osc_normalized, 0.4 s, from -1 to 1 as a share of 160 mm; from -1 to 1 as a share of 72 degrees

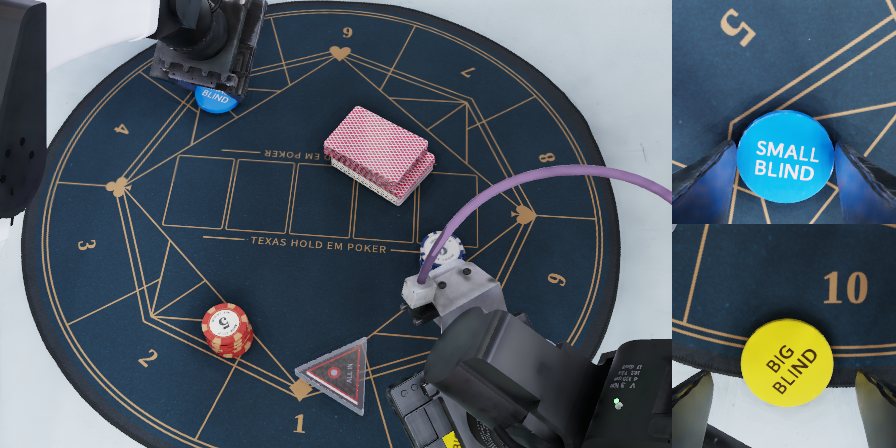R 140 -81 29, 46 32 -83, 56 -83 -1, 73. L 534 168 19, 55 -14 -82, -25 -97 -1, 49. Camera -127 16 731, 56 2 -83, 4 -100 0

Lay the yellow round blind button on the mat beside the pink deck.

[-0.002, 0.002, -0.052, 0.000, 0.000, 0.000, -0.71, 0.000, 0.000, 0.000, 0.000, 0.000, 0.000, 0.83]
